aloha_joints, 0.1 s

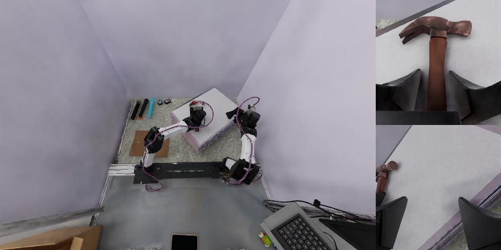R joints -24 62 51 -12 -31 21, 341 -351 252, 93 15 -33, -4 -85 -52, 87. L joints -56 116 95 -5 -48 -24, 405 -85 209, 95 -9 -29, -7 -100 7, 47. Camera -170 18 977, 51 -3 -86, -2 -100 3
[-0.973, 2.019, 1.655, -0.095, -0.833, -0.417, 0.55, -0.425, 1.085, 0.895, -0.214, -0.545, 0.365, 1.00]

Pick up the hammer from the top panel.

[-0.971, 2.021, 1.638, -0.059, -0.812, -0.409, 0.55, -0.425, 1.085, 0.895, -0.214, -0.545, 0.365, 1.00]
